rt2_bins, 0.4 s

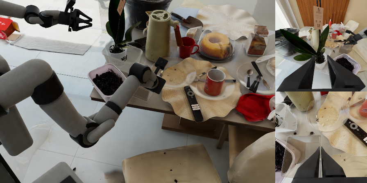R 567 -179 102, 53 31 -79, 31 -94 -16, 3. L 513 186 278, 76 -59 -25, -62 -78 -5, 34. Camera -87 -751 990, 47 49 -73, 72 -69 0

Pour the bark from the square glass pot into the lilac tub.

0 128 128 110 128 128 128 255 166 104 123 121 126 132 156
